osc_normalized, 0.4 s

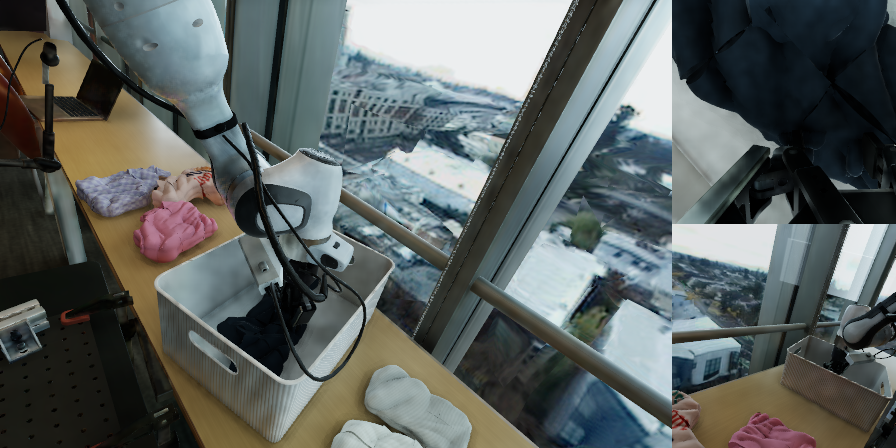R 608 -33 42, -1 -3 -100, 17 99 -3, 42. Camera 304 -414 552, 61 63 -49, 78 -58 22

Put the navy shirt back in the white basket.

[0.003, 0.000, 0.000, 0.003, -0.005, 0.002, -0.31]
